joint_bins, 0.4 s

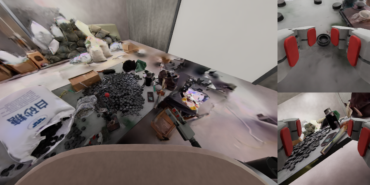R joints -100 88 -132 13 18 93 -155, 456 -307 132, 92 39 10, 38 -76 -53, 106. L joints -31 -71 146 -119 -81 -68 83, 251 390 32, 80 18 -58, 20 -98 -3, 31. Torso joints 94. Base. Camera 76 1 823, 66 1 -75, 0 -100 -1

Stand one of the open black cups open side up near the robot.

128 128 128 128 128 128 128 255 126 126 126 135 128 130 123 128 128 128 128 128
